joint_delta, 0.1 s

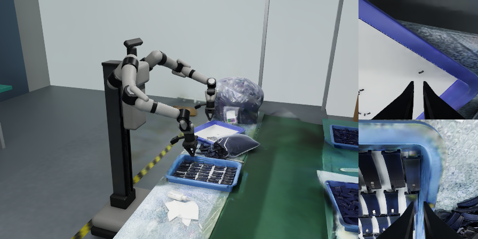R joints -44 50 -54 -88 -77 -54 -32, 444 -215 58, 14 10 -98, -7 99 10, 11. L joints -36 63 -41 -90 -59 -62 -49, 403 323 76, 0 1 -100, -17 99 0, 11. Camera 906 -1720 836, -32 88 -34, 94 34 0

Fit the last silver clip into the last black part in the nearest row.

R453506465446654539360501 L497494501507503494496501
